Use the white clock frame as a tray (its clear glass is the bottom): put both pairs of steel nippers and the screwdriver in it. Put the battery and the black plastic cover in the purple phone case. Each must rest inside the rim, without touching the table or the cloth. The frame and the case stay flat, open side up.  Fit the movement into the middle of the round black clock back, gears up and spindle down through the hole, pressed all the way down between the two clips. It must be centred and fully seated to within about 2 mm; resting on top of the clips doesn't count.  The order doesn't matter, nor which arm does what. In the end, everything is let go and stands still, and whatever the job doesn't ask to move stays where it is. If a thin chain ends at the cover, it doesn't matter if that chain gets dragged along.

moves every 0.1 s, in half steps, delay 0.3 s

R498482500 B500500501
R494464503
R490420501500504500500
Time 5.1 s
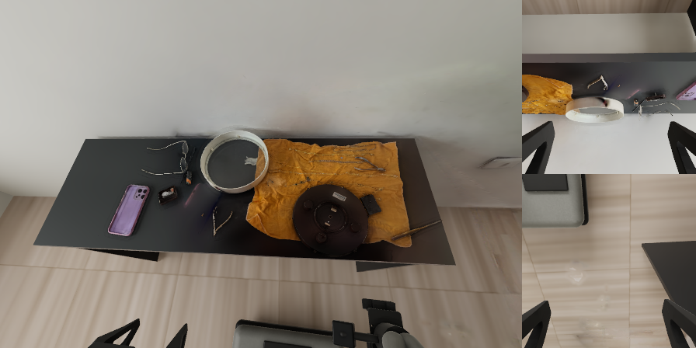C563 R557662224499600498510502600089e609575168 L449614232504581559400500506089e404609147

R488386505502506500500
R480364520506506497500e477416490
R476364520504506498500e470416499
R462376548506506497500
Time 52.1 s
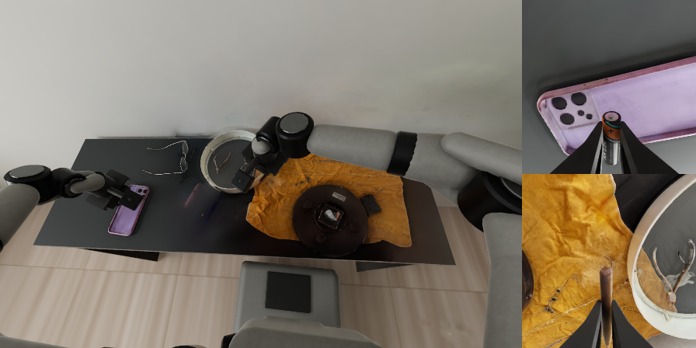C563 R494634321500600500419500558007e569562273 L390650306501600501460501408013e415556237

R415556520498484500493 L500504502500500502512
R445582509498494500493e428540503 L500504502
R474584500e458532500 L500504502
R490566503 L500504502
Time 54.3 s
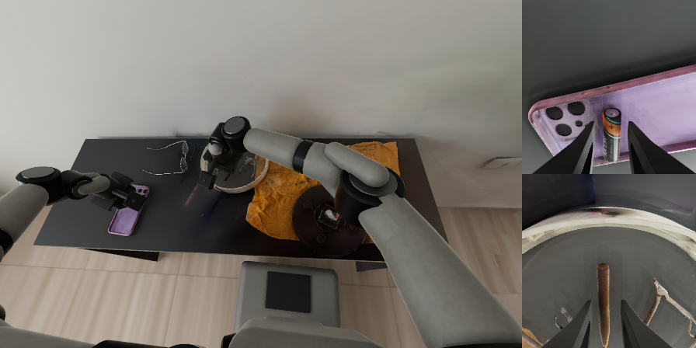C563 R465652331500600500409500542023e539577280 L389652306499600500460500408026e415556237

R572446495500526496540 L585436502504490496540
R610478490498536496540e587446480 L620474495500488496536
R633490488500542498524e602444471 L632488494500486496517
R640488494502544500512 L640490496502486496507
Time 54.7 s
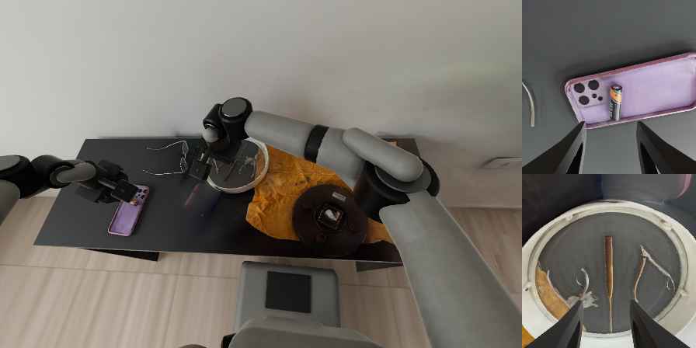C563 R468635330499600501411498546046e545568279 L396636306500600501463501407049e415551229

R638484492502544500500 L638490498502486496500
R635488486500544500500 L640492496500486496500
R635490484500544500500 L642494498500486496500
R635490486502544500500 L648494497500488496500
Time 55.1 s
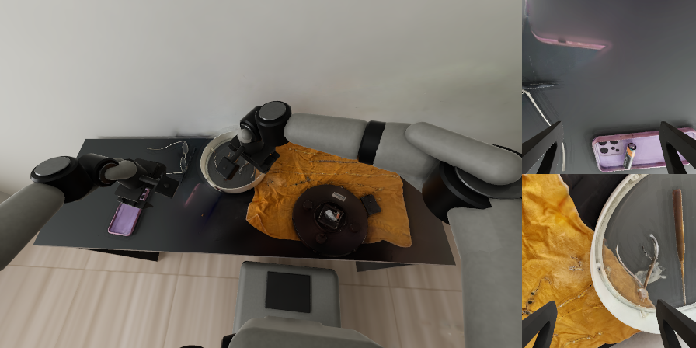C563 R492634326500600500427500568079e563559274 L423634305503600501473501404075e416549222

R635490482502544500500 L646496497500488498500
R633488482500544500500 L646496497500488498500
R633488482500544500500e571488434 L649494501502490496500
R633490482500544500500e564494430 L648498497500490496500
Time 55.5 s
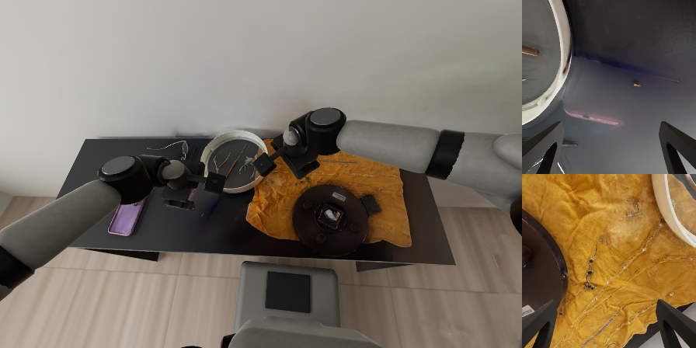C563 R518633322500600500450500587079e580553263 L452634304505600500484501401075e419547228

R631492479500544502500 L648506493498488496500
R631492481500546502500 L650504493498490496500
R630494477500544500500 L650506489498490496500
R631490479502544500500 L650506489498488496500
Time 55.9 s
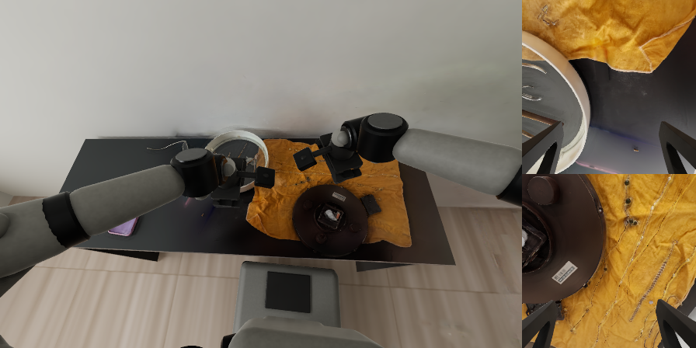C563 R544632319500600500478500598079e593551250 L480633304506600502495503400075e426546245

R629490479500544500500 L648506491496488496500
R631492479500544502500 L650506491495488494500e616534586
R633492478500546502500 L652506491497488494500e630516559
R634494476500546500500 L650500493500488496500
